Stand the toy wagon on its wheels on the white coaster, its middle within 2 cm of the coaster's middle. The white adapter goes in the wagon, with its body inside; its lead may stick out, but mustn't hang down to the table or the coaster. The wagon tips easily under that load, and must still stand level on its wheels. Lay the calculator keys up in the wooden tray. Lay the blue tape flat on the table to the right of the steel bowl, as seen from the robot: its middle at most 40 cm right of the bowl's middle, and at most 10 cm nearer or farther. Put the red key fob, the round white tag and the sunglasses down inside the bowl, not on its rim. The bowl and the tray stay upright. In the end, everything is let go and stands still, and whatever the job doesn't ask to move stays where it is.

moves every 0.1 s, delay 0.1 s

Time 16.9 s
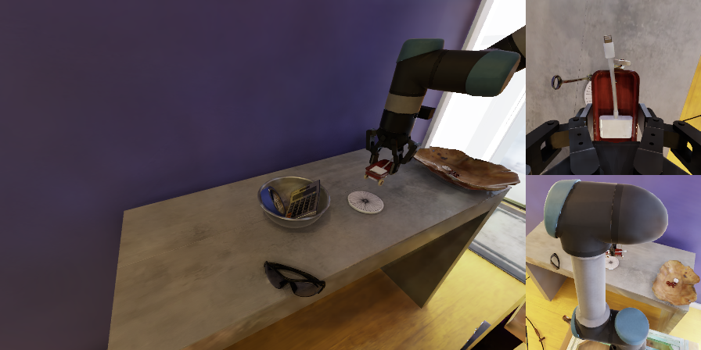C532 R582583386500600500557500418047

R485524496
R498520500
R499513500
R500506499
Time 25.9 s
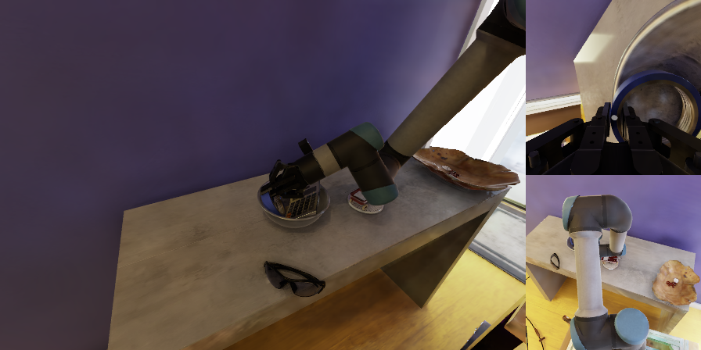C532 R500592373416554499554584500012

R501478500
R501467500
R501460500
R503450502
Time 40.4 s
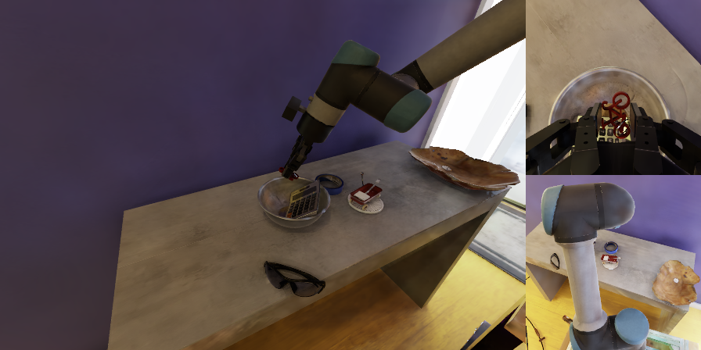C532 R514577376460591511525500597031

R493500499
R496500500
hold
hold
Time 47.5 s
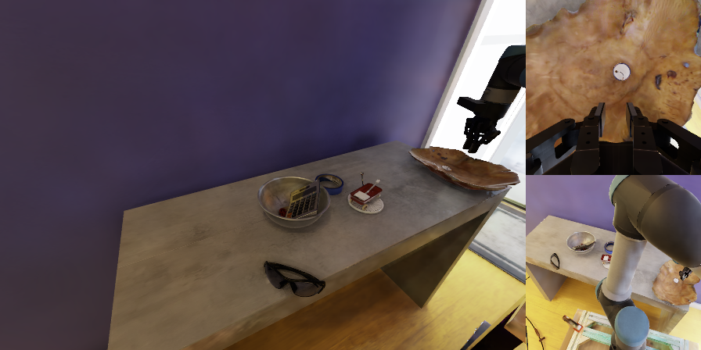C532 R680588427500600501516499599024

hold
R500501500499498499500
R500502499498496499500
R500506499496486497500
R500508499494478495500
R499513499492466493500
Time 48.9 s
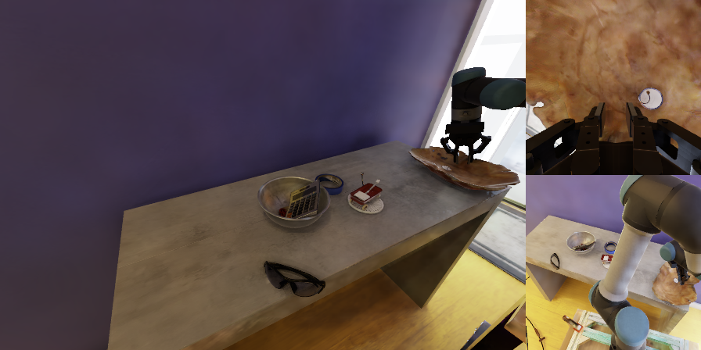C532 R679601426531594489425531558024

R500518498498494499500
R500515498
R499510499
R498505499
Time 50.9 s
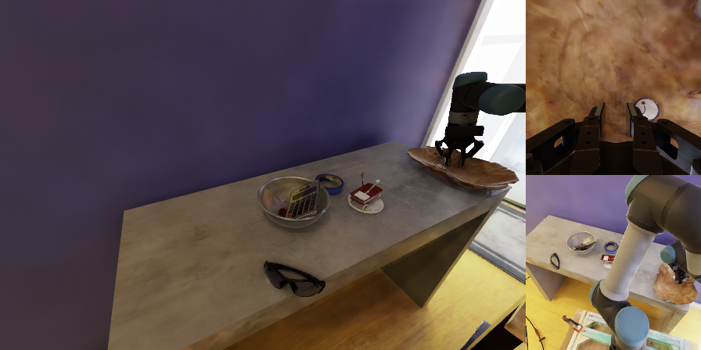C532 R675605429520598492419521555024

R495497503507535508500
R494499504509542509507
R494499504509542510500
R493499505509543510506
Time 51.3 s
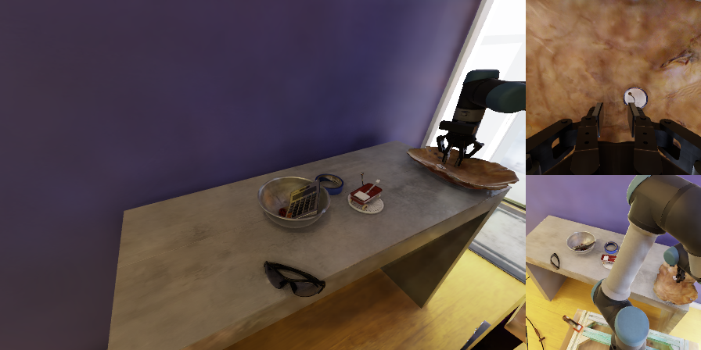C532 R673604430507600496450507586029

R493498505509543510500
R494498504508538508505
R495498503507532507500
R497499501504520504500
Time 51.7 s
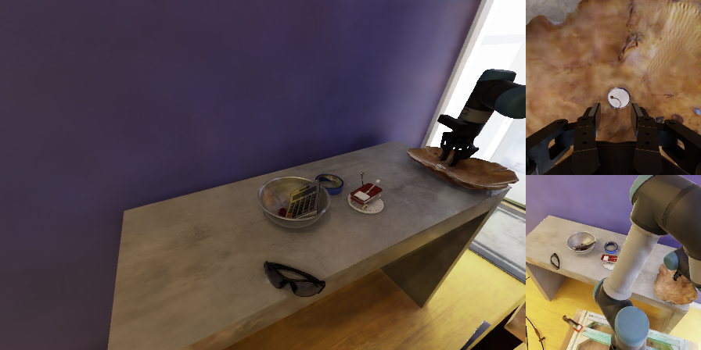C532 R670604432496600506499494600035

R498499500503512503500
R500499499501504501500
hold
hold
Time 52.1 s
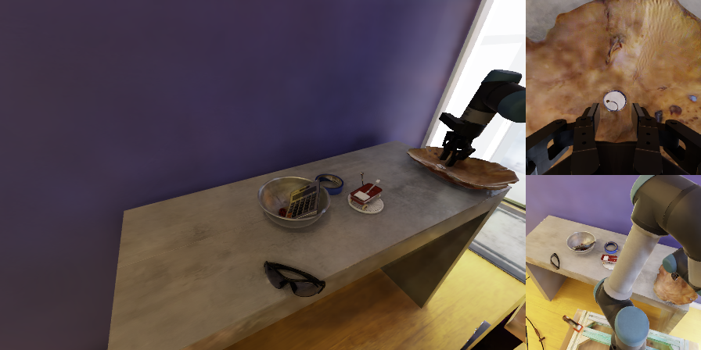C532 R670604433494599510514491599036

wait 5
R499501500500497501500
R498502500500495502500
R495505501502489504500
R492507501503484506500
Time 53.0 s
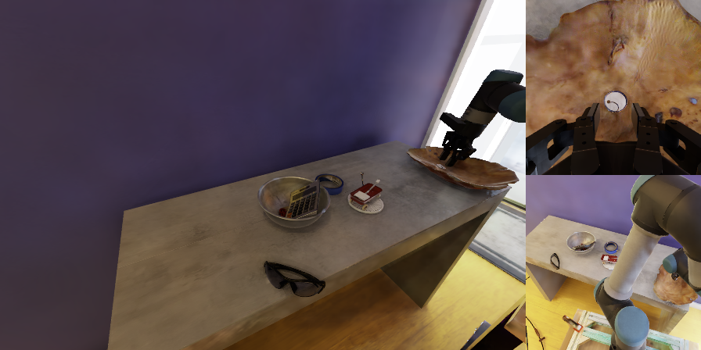C532 R669604433492599511510490599036

R493508501502485505500
R495508500501490503500
R498507500500496501500
R499506500
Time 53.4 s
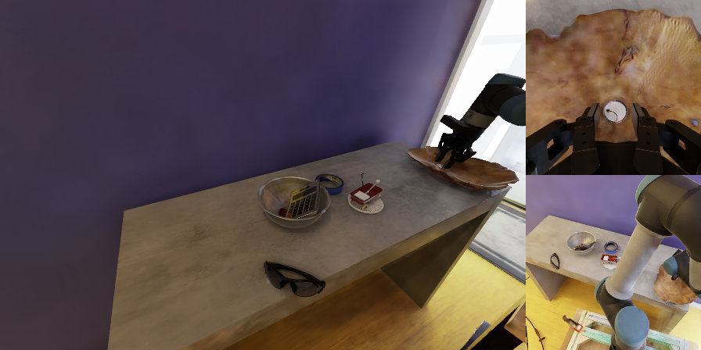C532 R667606433485598511495488599036

R500504500
R500503500
hold
hold
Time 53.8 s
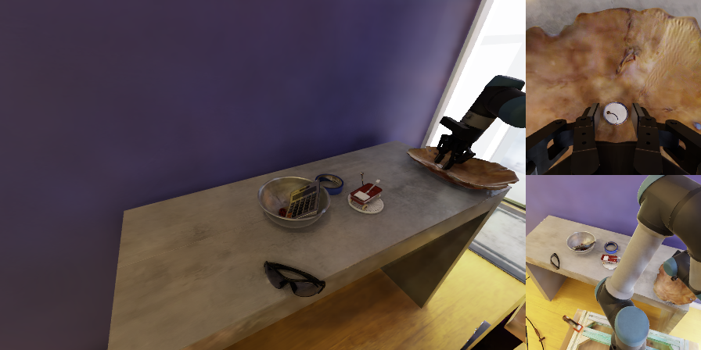C532 R667607433484598511494488599036

hold
R500502500
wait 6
R500500501500500500492
R500500501500500500492
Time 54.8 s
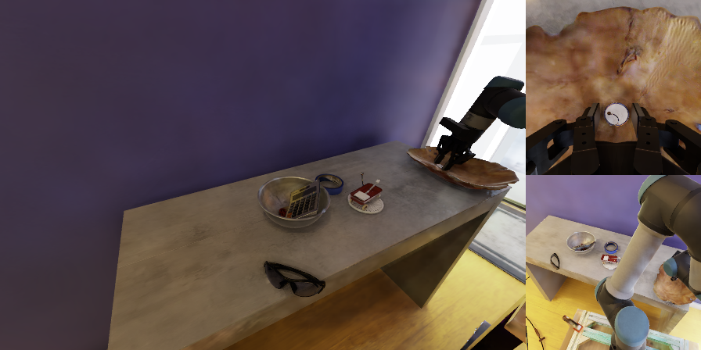C532 R667607433484598511494488599036

R500500500500500500492
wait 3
R500497500
R500494500
R500488500
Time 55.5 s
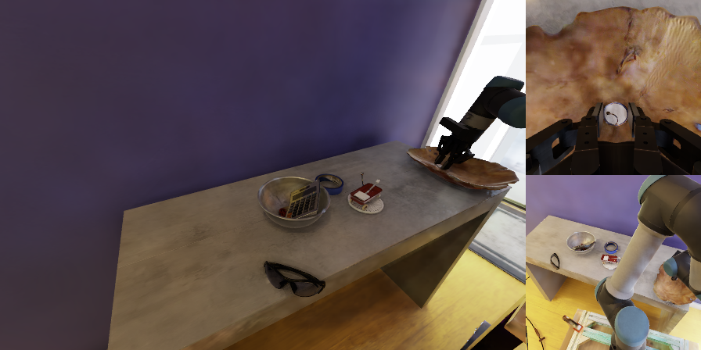C532 R667607433484598511494488599028

R500483500
R500486501
R501493501
R501499501
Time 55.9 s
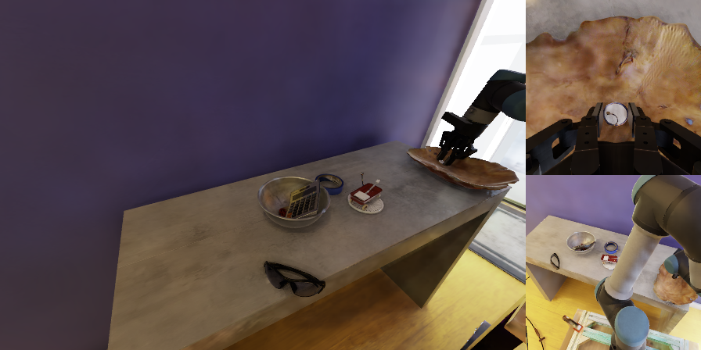C532 R667603433484598511494488599028

R500499501
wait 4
R500496501
R500493501
R500481500
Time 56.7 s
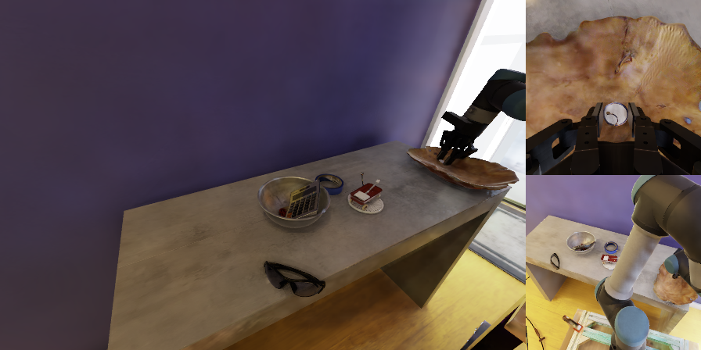C532 R667602433484598511494488599028

R500471500
R496454499
R492445498
R471453490500502502500
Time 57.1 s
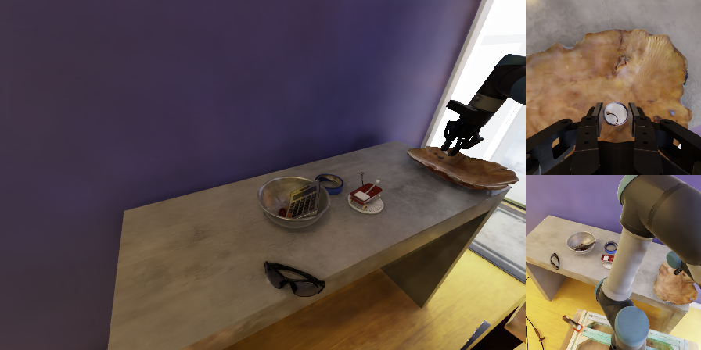C532 R666590432484598511494488599028

R452468482500503503500
R437487476499504504500
R435495474499504503500
R434502474498504504500
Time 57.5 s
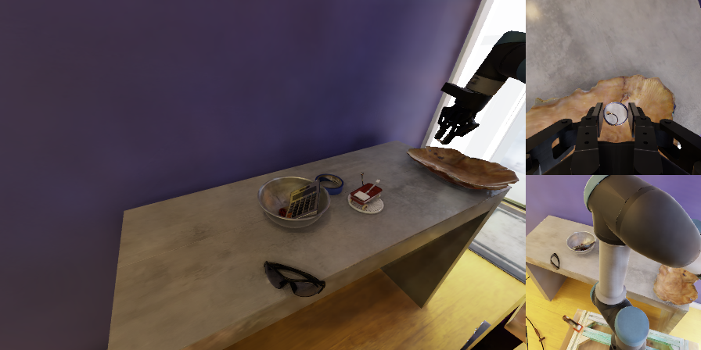C532 R649579426481598511498488599028

R434502473499503504500
R434502473498503504500
R434502472498504503500
R434502473498504503500
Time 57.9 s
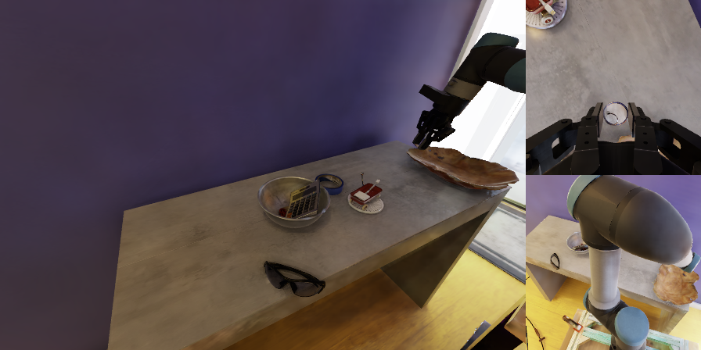C532 R625579417477597511503490599028

R434502474499504504500
R434502474499503504500
R434502474499504504500
R434501474498504503500
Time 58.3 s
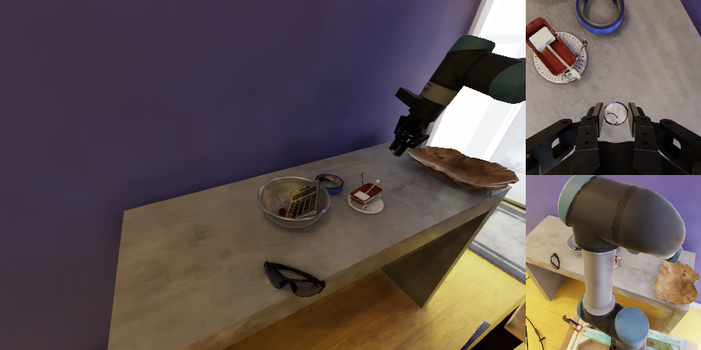C532 R601580408473596510509492599028

R434502475498504503500
R434502475499503503500
R435502475499504504500
R435502475499504504500
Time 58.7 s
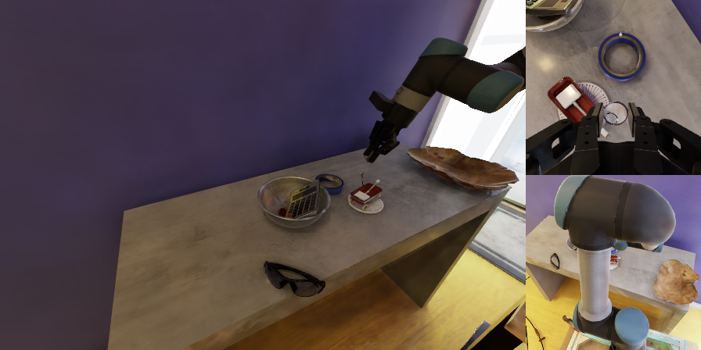C532 R576580398469595510514494599028

R435502475498504503500
R434502475499503503500
R434502475499504503500
R435502474499504504500
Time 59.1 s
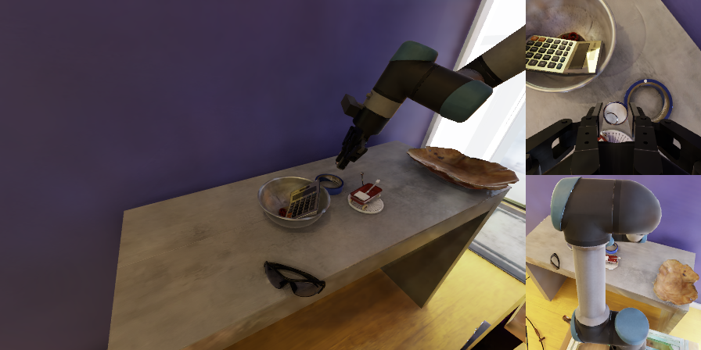C532 R552580389465593510519496598028

R435502474499504503500
R437502475499503503500
R439503477499503503500
R451503481499503502500
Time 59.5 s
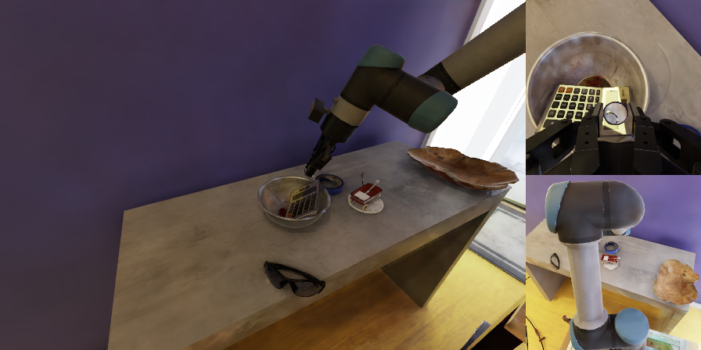C532 R528580380461592511523498597028

R460503484499503502500
R477502490
R486503494
R496502499
